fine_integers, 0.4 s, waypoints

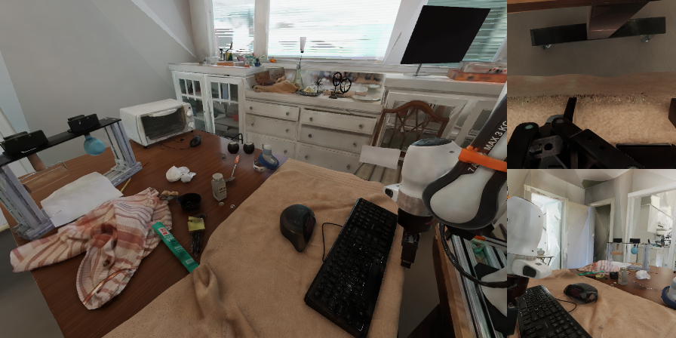R 220 -26 14, -18 5 -98, 8 100 3, 88. Camera 396 524 544, 45 -72 -53, -85 -53 0
21974,-2633,1443,-1142,-29520,-623,8751

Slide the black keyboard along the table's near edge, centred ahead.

24545,-3881,1328,-959,-29676,-126,8780
